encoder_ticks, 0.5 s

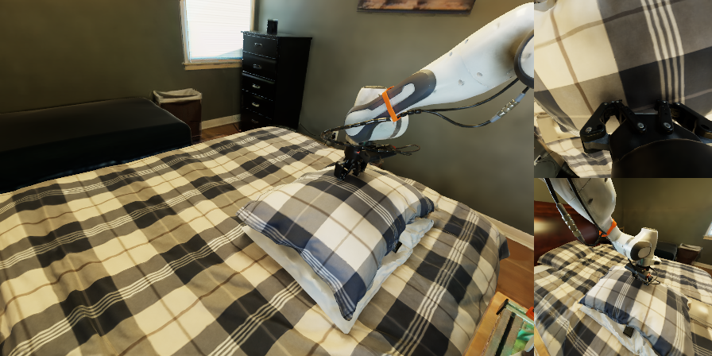R joints -19 30 0 -106 0 137 -10, 612 -209 260, 0 0 -100, 16 99 0, 64. Camera 192 553 758, 64 -56 -53, -63 -78 7
1828,2388,2053,841,2044,3609,1936,64

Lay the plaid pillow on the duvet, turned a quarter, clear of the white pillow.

1847,2292,2085,826,2030,3524,1935,24
